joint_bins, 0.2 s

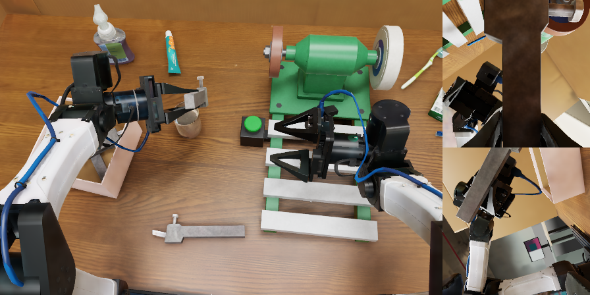R joints 6 89 35 36 -79 95, 295 -51 215, 9 100 -4, -34 -1 -94, 75. L joints 3 91 62 -15 67 -100, 376 110 236, 32 -91 -27, 80 10 59, 25. Camera -4 2 846, 42 7 -91, 5 -100 -6

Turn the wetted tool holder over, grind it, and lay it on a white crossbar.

128 128 128 128 128 128 203 122 119 98 178 136 125 0
